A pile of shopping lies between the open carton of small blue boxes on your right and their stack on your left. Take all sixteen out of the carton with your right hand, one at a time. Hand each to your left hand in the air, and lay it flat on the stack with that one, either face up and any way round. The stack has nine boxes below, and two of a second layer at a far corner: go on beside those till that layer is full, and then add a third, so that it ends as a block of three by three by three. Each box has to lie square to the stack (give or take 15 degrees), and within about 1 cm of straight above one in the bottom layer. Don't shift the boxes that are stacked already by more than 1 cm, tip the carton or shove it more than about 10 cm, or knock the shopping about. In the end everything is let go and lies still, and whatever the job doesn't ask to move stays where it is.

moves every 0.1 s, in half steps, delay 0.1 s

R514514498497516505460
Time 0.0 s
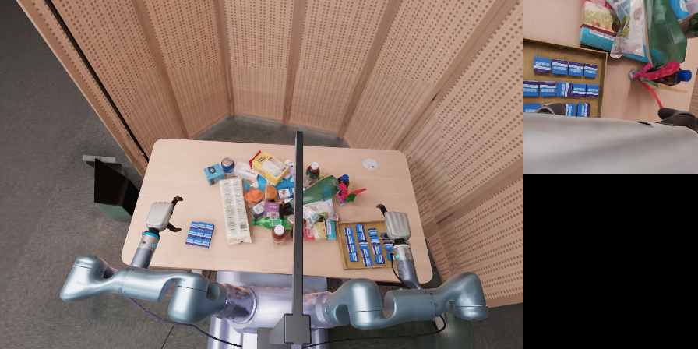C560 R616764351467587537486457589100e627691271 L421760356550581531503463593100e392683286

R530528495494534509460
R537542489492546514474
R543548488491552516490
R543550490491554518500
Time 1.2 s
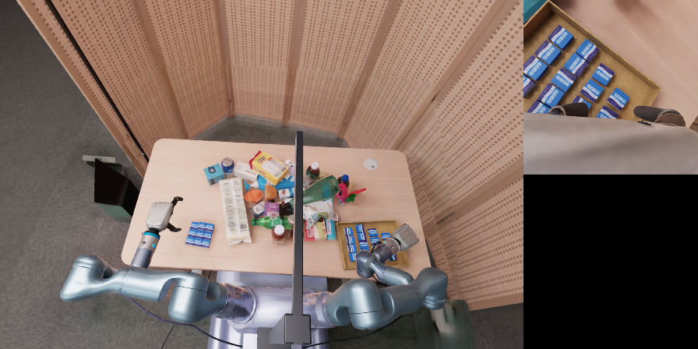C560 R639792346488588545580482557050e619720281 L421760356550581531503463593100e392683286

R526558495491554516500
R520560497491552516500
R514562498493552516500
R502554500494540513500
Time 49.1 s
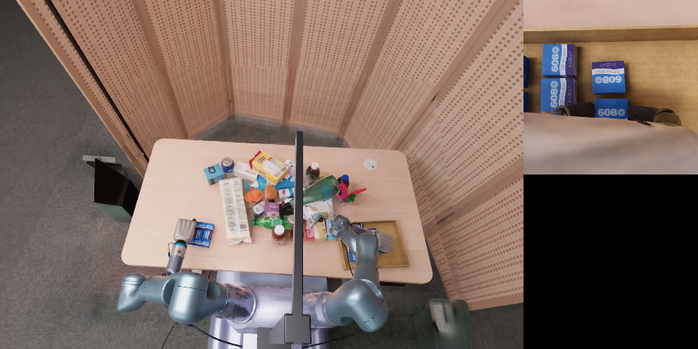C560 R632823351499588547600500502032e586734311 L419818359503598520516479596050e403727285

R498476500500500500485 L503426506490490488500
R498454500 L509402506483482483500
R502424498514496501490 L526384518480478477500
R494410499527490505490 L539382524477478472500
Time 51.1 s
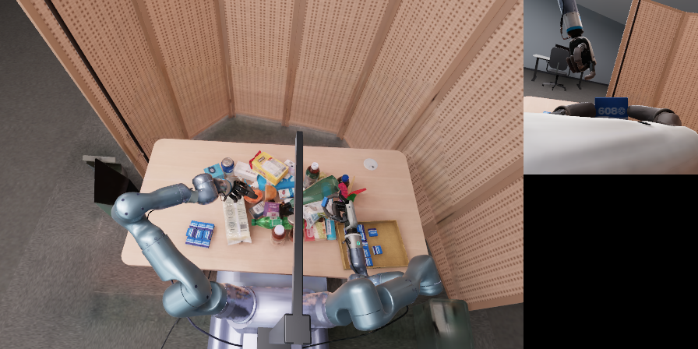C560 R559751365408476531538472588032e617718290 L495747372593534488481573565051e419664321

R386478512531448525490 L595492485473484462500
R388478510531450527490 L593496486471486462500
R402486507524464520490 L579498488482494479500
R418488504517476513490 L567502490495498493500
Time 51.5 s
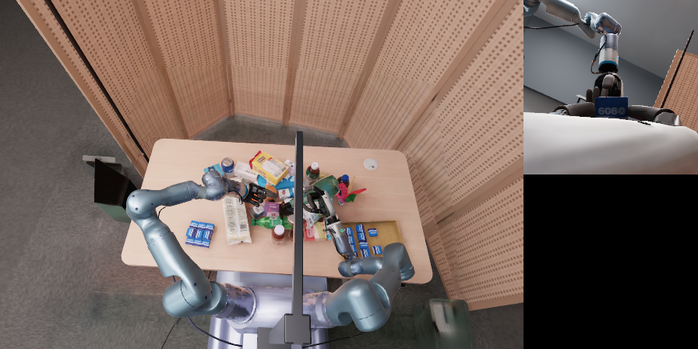C560 R539747368410458495514459590032e607727300 L512745370599510494494586550051e421671327

R446490504509488506490 L549502491
R464492502 L533504492
R484496501 L514504498
R496498501 L504502497
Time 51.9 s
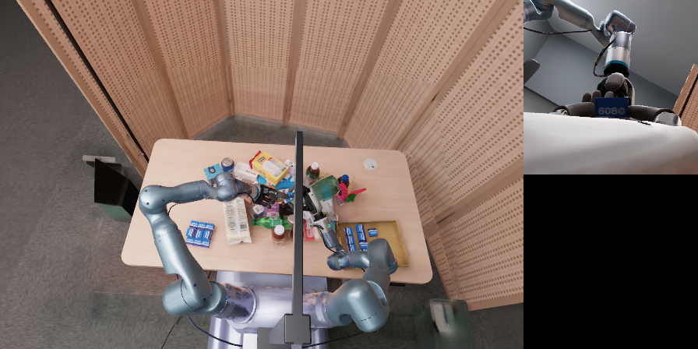C560 R526746368413454481506452588032e597732305 L523745369600506495497588548051e428673331

L498502500
hold
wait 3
L498502498500500500460
L498502498500500500460
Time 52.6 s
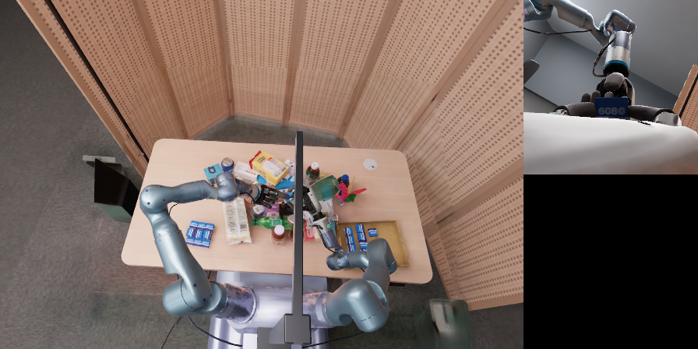C560 R526745368413454481507452588032e597732305 L524745369600506495497588548042e428673331

L498500500500500500483
L498500500500500500485
L498502500500500500485
L498500500500500500485
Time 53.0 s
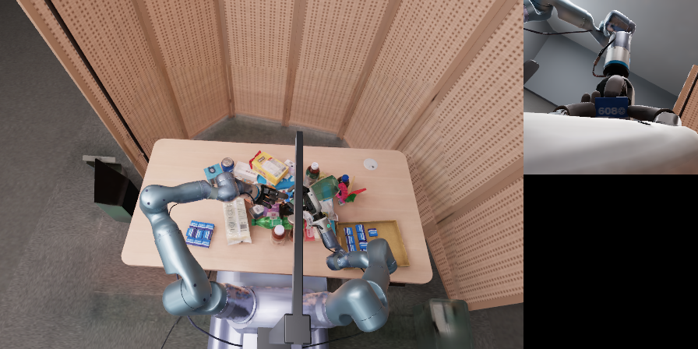C560 R526745368413454481507452588032e597732305 L523745368600506495497588548033e428673331

R500498500500500500524
R500498500500500500524
R500500500500500500512
R500502500500500500505
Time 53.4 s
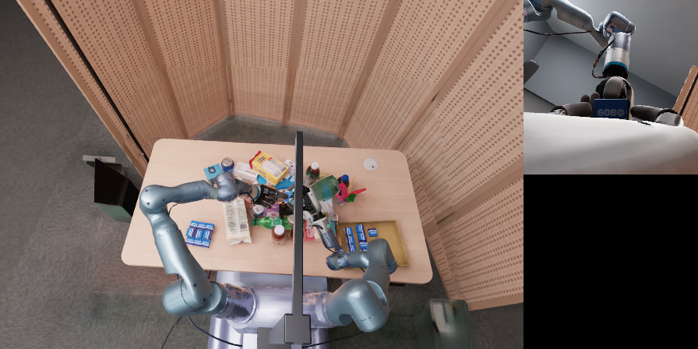C560 R526745368414453481507452588042e597732306 L523745368600506495497588548033e428673331

hold
hold
hold
R520502498499500496500 L482500503502500502490
R540504497499500494500 L462500505503502504490
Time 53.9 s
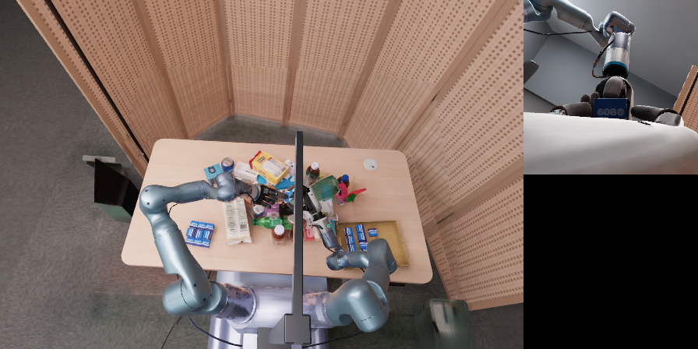C560 R526745368413453481507452588043e598731305 L523745369600506495497588548032e427673330

R576510493496506476500 L436500517517508515490
R597514487495510458500 L420502528530510523490
R615516484493512450500 L411506536535514528490
R614520480491510451500 L409512536536514532490
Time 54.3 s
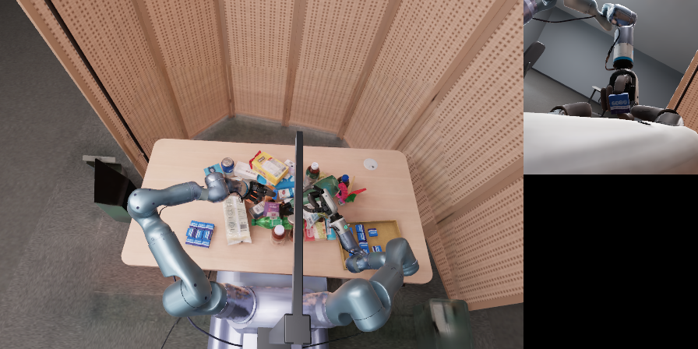C560 R539747367406468485502453588043e608722303 L512745372598517491492580559032e422670327

R614526476491510449500 L407516539536512532490
R611528474493510448500 L409522534534516533490
R609530471493510450500 L406530529532514533490
R606532469493510450500 L404534521532514533490
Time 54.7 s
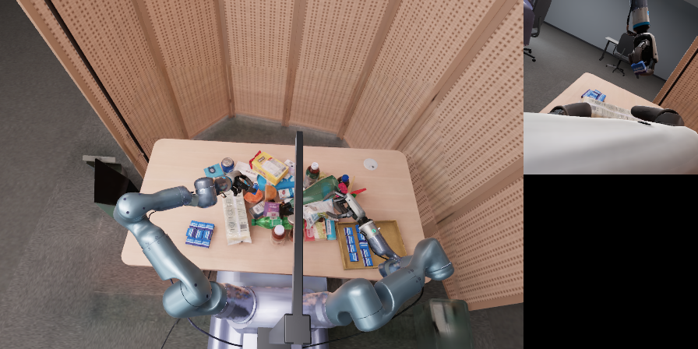C560 R566752361401509495492460591043e620700295 L490750380589545488482556581032e417667321

R606536469491510451500 L401542503531514535490
R606540469491512449500 L399548493531514537490
R602544468491512449500 L404556476529514538490
R600546466491512451500 L410562463529514536490
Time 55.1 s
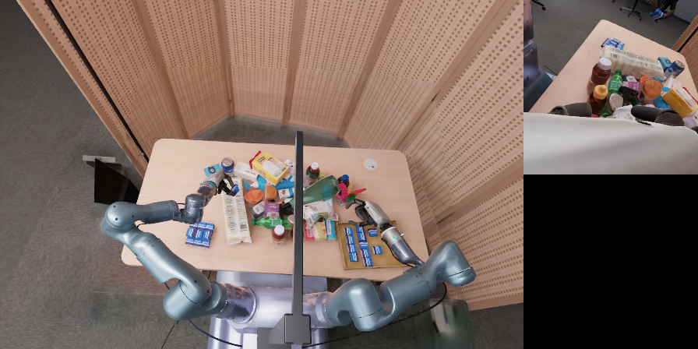C560 R587760355411545501485469594043e623687289 L470758381572569493480530593032e409672316

R600552466494510452500e507480470 L418568448527516536490
R598556466492512453500e507490472 L422572439525514536490
R592562469491512451500 L433576429525514536490
R586566470492512453500 L440578423523514537490
